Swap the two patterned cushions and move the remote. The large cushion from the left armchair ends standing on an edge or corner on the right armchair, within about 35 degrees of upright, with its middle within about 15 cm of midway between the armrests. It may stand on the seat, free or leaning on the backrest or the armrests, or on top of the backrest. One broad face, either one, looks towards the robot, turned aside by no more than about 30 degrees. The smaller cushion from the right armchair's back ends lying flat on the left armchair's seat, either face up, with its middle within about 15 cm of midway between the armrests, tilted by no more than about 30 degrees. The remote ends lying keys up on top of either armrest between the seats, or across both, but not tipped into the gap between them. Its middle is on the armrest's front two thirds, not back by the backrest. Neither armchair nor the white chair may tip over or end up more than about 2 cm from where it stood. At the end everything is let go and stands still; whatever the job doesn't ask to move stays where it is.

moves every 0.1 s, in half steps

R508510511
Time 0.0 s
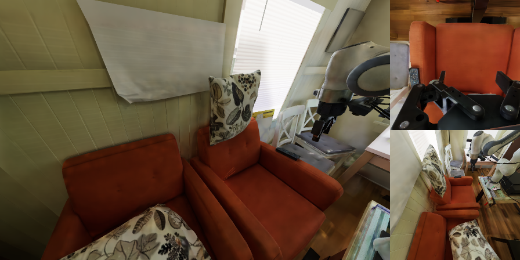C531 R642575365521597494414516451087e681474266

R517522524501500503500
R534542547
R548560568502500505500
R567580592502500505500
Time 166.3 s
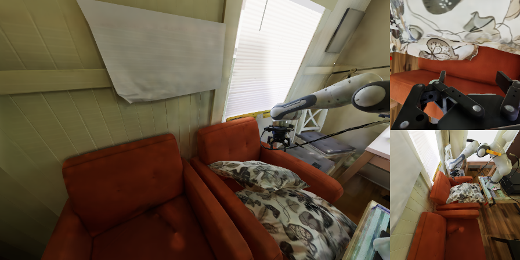C531 R659649425499587451447541574087e670525356

R503614486
R505624487
R507624488
R507620490
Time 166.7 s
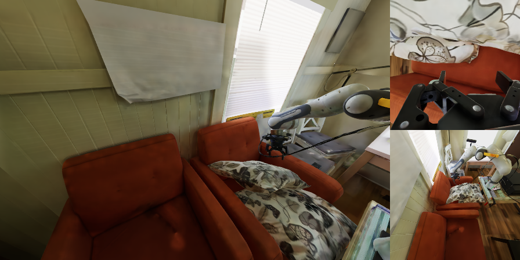C531 R659665421499587451447541574087e670533359

R506602497
R505588503
R503566506504496500500
R504550509504496500500
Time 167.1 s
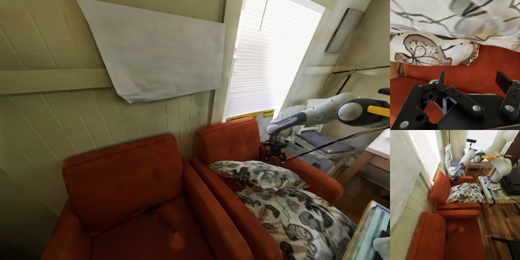C531 R659677419498587450448541574087e671541360

R503532511504496500500
R504520514504496500500
R504514514504496500500
R503510511504496500500
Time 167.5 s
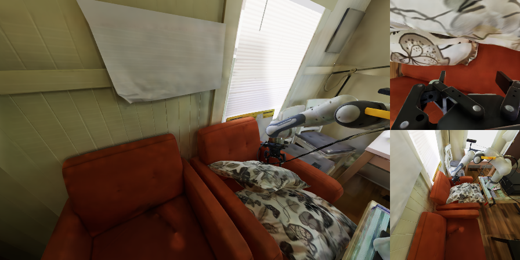C531 R659679420498587451448541575087e671543361

R504512509504496500500
R503512506504496500500
R504512505504496500500
R505510503
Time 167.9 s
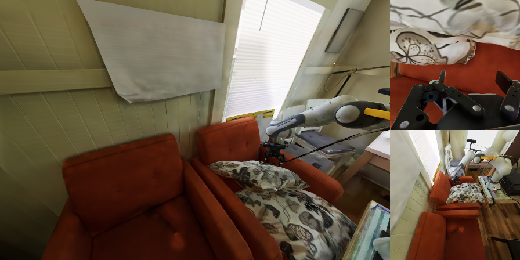C531 R659680421498588452448540575087e671543361

R504506500
R504502500
R504498500
R503496499
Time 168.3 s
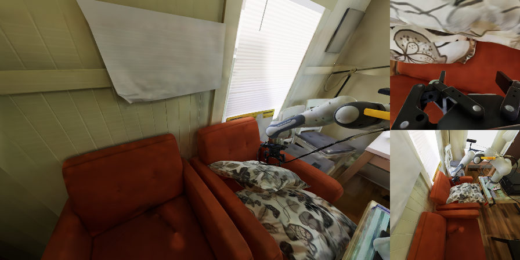C531 R659681421498588453447539575087e671544361

hold
hold
hold
hold
R499496497
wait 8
R499504497
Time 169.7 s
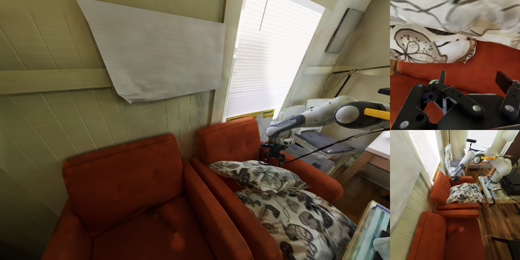C531 R660681421499588453446539575087e671543361

R498514495498500499500
R498518495
R497524496
R497530496
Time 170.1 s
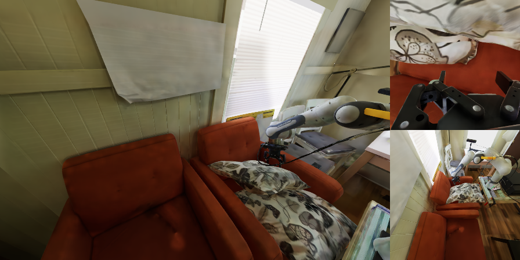C531 R660681420499588452446540574087e670543361

R496534498498500499500
R496540500
R496544500496500498500
R495544504
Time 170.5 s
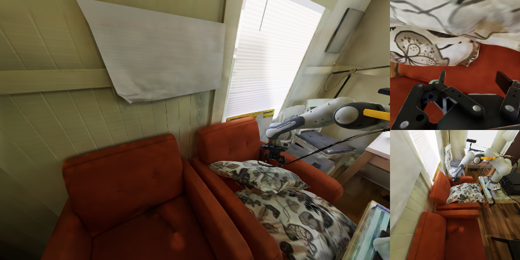C531 R659683418499587451446541574087e670545361

R495544506
R494544508498502499500
R493542510
R490542506
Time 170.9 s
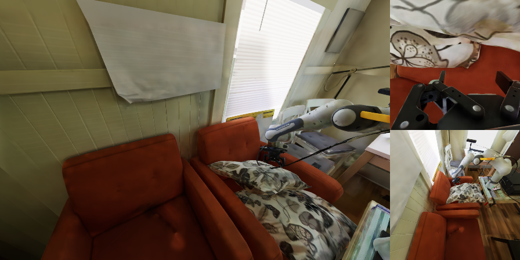C531 R659687417499587450446542573087e670547361

R486542504496504498500
R486538504
R484536501496504500500
R481532497496506500500
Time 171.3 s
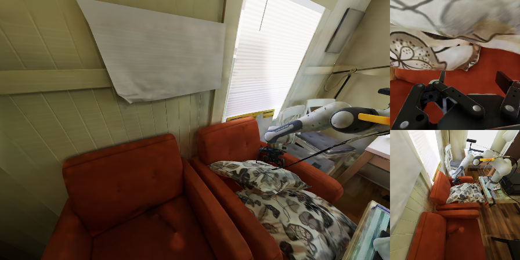C531 R658689416499586449446542573087e670550361

R482528495496506500500
R480524492496506500500
R478520491496508500500
R478518491494508499500
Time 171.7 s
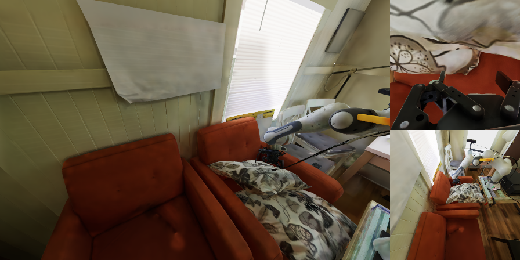C531 R656691414498586448445542572087e670550361

R476516485493510501500
R476516481493510501500
R476514481493510501500
R475514478492510503500
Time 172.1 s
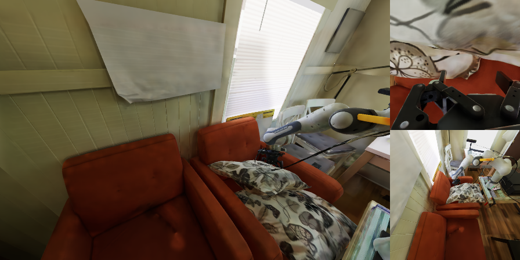C531 R654691412497585447446543572087e670551361

R474512477492510503500
R474510480492512503500
R473508479492512503500
R469508477491512504500
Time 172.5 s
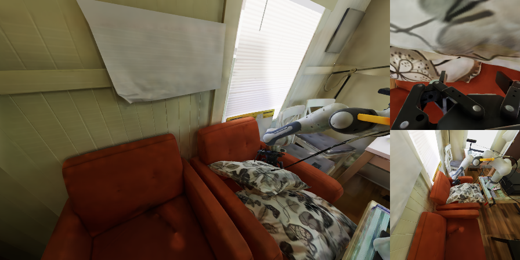C531 R653692411497584446446544572087e669551361

R467508473491512504500
R463506472490512506500
R460506468490512506500
R458506464490512506500
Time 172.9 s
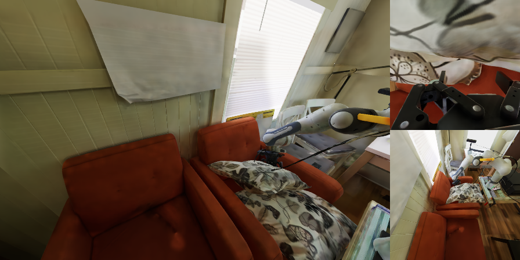C531 R652692410496584445447544572087e669551361

R459504467490512506500
R463504472490510506500
R467502476493510505500
R471502478493510505500
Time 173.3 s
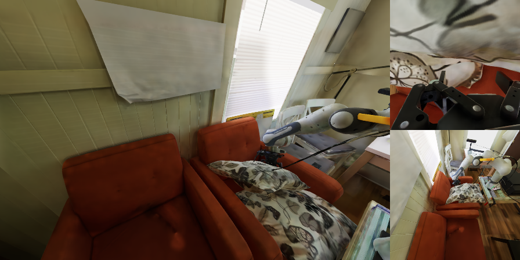C531 R651692408495583445447545572087e669551361

R471502478493510505500
R471502478493510505500
R476502481494508503500
R484502487495504502500
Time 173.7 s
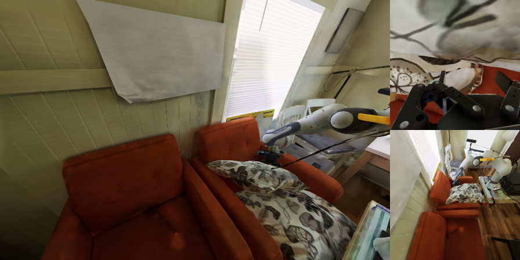C531 R649692406492582444449545573087e669551361

R491500491
R492500494
R494500495
R494500495
R490496493496502503500
R487492491
R483488489495504504500
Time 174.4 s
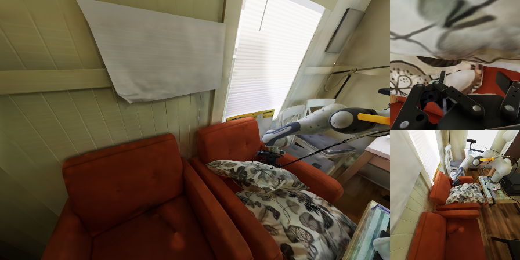C531 R648692406491582443449545573087e669550361

R484486487495502504500
R484482487495502506500
R484480487496504507500
R482476486495504509500
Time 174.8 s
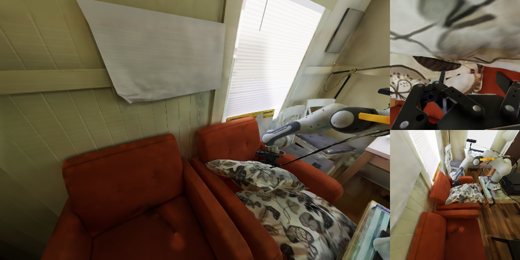C531 R646692405489581443450545574087e669550361

R487478486496504507500
R486476488496502507500
R486476488496502507500
R483476489495502509500
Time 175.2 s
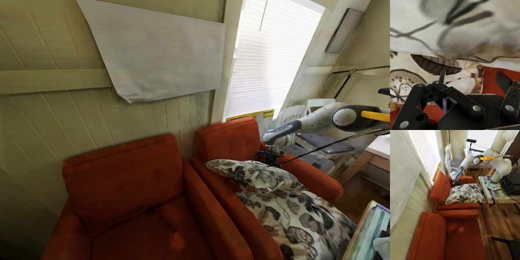C531 R644690404486580442450545574087e670548361

R485478490496502507500
R487478491495502509500
R487476491497502510500
R484474492497502510500
